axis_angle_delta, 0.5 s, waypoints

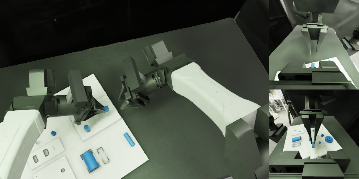R 401 -46 108, 2 88 -48, 100 -3 -1, 27. L 400 27 111, 2 -87 -48, -100 -3 2, 9. Camera 140 -7 754, 41 -12 -90, -29 -96 0

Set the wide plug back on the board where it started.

right position: 0.2 0.8 0.0; rotation: 0.28 -0.29 0.92 1.8; gripper: 2.7
left position: 0.4 -0.9 -0.6; rotation: -0.06 -0.68 -0.73 2.2; gripper: 0.0
